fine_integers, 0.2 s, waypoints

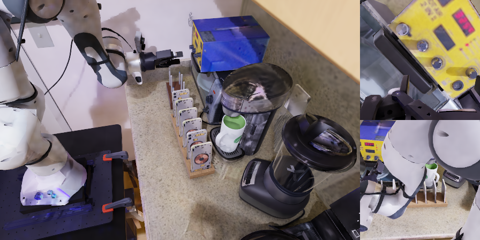R 511 313 246, 100 -3 0, -2 -65 76, 84. Camera 324 -455 749, 15 65 -75, 97 -23 0
51056,31343,24609,17077,7633,16868,8380

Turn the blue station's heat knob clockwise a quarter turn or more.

51284,31390,24644,17099,7580,16837,7998
